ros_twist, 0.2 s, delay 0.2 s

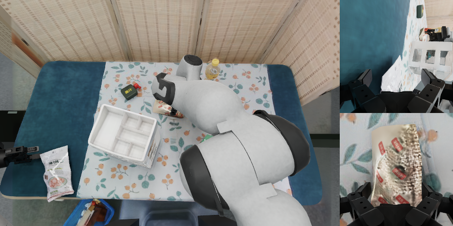R 607 -60 17, -10 21 -97, 95 -26 -15, 85. L 396 545 60, 24 -88 -41, 12 -40 91, 85. Camera 203 -28 869, 40 -1 -92, -5 -100 -1

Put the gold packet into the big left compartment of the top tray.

right_twist: {linear: {x: 0.000, y: 0.001, z: 0.006}, angular: {x: 0.02, y: 0.00, z: -0.01}}
right_gripper: {position: 0.045}
left_twist: {linear: {x: -0.004, y: 0.071, z: 0.042}, angular: {x: 0.11, y: -0.20, z: -0.22}}
left_gripper: {position: 0.085}
